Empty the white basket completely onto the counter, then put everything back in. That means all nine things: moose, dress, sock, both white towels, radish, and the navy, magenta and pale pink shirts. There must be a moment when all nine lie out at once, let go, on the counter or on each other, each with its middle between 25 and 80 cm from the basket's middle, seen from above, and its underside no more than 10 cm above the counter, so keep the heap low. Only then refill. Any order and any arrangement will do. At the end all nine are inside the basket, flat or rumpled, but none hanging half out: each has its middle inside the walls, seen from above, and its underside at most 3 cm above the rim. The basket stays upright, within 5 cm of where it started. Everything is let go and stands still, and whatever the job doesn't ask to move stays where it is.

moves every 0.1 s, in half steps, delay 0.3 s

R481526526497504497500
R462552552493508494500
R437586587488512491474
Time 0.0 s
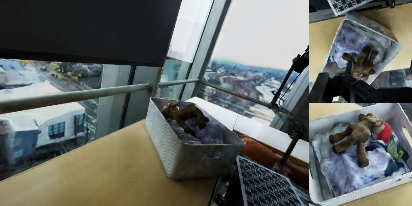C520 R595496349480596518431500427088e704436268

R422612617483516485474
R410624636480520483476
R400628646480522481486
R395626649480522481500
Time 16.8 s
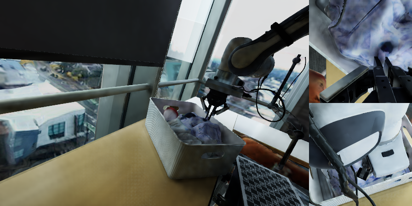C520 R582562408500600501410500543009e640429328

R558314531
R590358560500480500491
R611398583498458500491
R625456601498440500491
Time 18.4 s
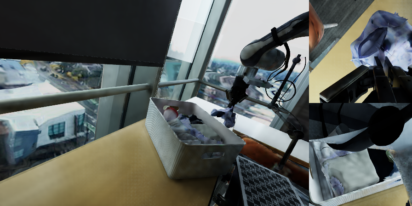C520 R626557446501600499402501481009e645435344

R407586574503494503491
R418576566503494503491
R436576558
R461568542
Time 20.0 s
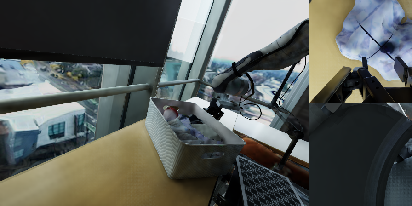C520 R612593459500600500402500478047e634461364

hold
R496464499
R493426496
R479380486504506501500
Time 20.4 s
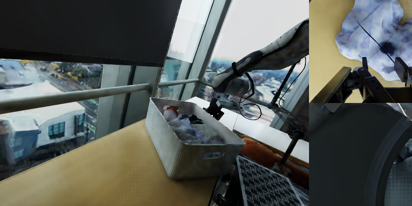C520 R612593459499600500402499478047e634461364

R466340469503512503500
R451322449503518503540
R442320428503522503540
R428342408504524501539
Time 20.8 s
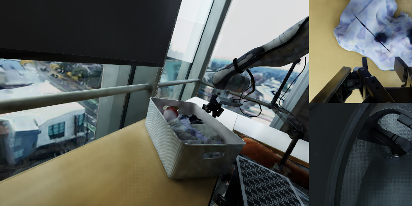C520 R609585462498600503402498479047e634458362

R421366396504524501529
R405420386504524499520
R394464381504524499511
R387504383506526500500
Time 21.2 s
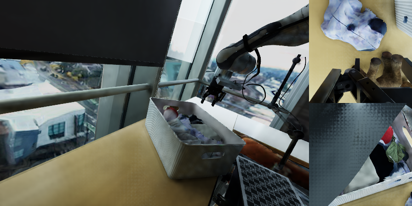C520 R596560458494599508401495490072e634446351

R383526391508526500500
R385536399510526500500
R389538407510524500500
R406534423510522500500
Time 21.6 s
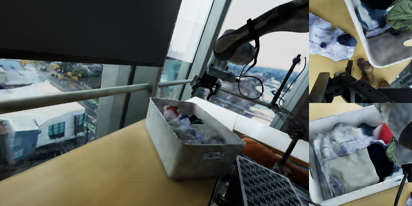C520 R575553443492599511400492502088e631439341

R421532437510520500500
R449526458509514498500
R469518474507512498500
R492510490505508497500
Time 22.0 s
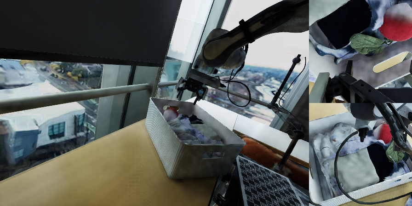C520 R555559429491598516401489513088e624440336

R506502500505504497500
R513498505503502495500
R516496504
R514498501
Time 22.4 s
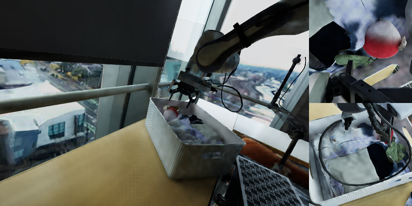C520 R547562424491598518402487518088e620442333

R512498501
R511498499
R507498496
R506500493
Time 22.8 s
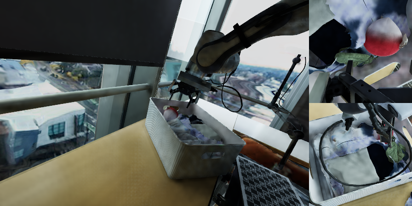C520 R548562425492598520402488518088e620442333

R506500493
R505500495
R505500495
R505500497
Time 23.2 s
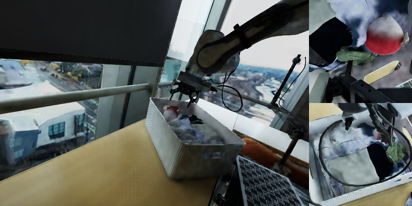C520 R548562425493598521402489518088e619442333

R503498497
hold
hold
R500496498
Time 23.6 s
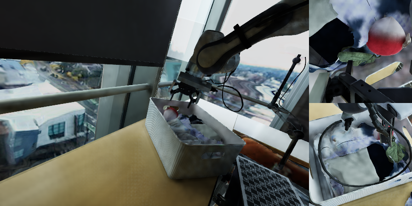C520 R549562425494598520402490519088e619442333

R500496498
hold
hold
hold
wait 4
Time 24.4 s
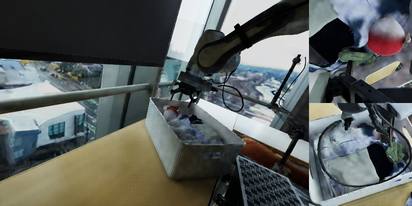C520 R549562424493598520402490519088e620442333

R480518489496498499500
R462536478492496498500
R450566479490494498500
R443592488488494497500
R452606509492496498500
R463612524
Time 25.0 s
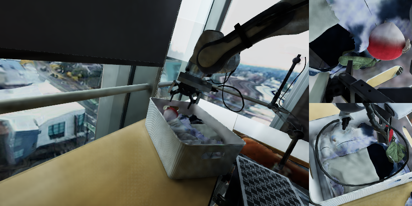C520 R548563421494598518402491518088e619442333

R471600534
R474582537
R473558533
R473540526500500506500
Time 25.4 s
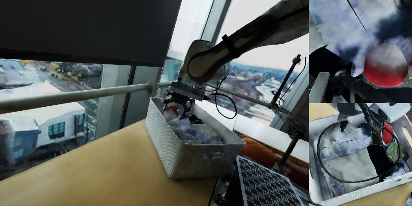C520 R544575418497599514401495516088e614448335

R474528522500500506500
R474522520500498508500
R477520519500500508460
R479520517498500508460
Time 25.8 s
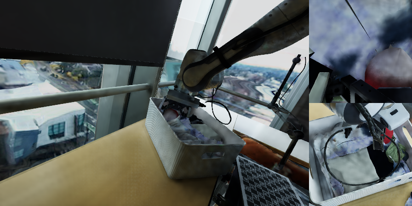C520 R544583420498599514401496516088e611454338

R479520517499498506460
R481520518500498506460
R481520518499498506460
R484520517499498506460
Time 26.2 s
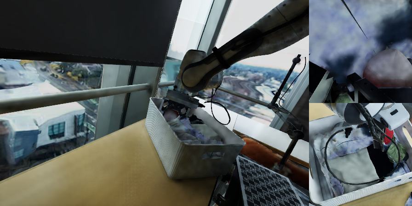C520 R543583420498599514402496517073e610454338

R488518514501498504460
R488516514501498502460
R489516512
R489516512
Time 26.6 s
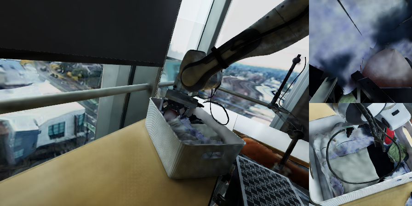C520 R542584421496599513402494517067e611455339

R492492506
R496466501
R500416490
R507368479
R515326479500496500490
R527302482
R563322514499496498490
R594352544497494495490
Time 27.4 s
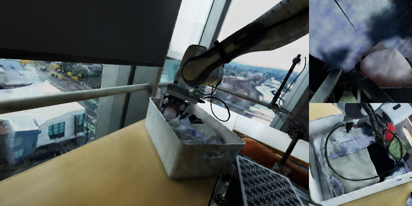C520 R540576420495599513402493517066e613451338

R627408577495494495490
R644450600495494495490
R650480611495494495490
R643494614493494494490
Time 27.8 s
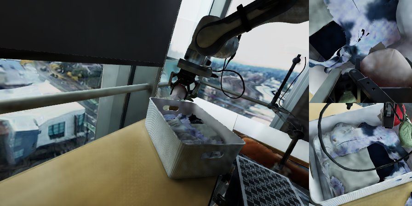C520 R546550424494599512402492515066e622441334

R631498613493494496490
R621498617493494496490
R618500622492494498490
R617502628492494498490
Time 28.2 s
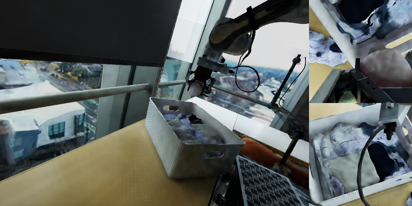C520 R570545442496599510401495513066e629439339

R616510630492494498490
R616518632495494497490
R608544628495494497490
R601568624495494497490
